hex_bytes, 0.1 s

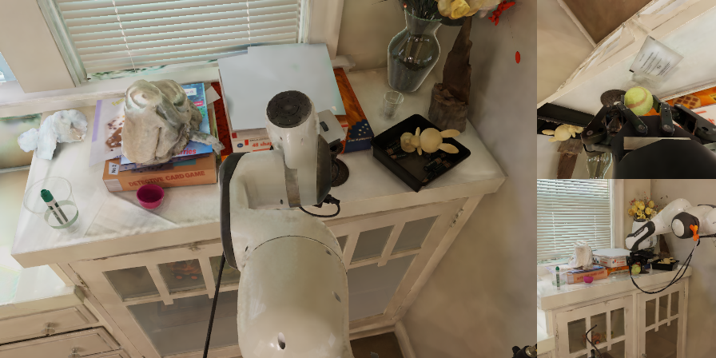R 80 722 603, 15 90 40, -94 1 34, 63. Camera 757, 0 78 63, 100 0 0

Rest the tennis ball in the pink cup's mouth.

8087FD7B7800800800BD1
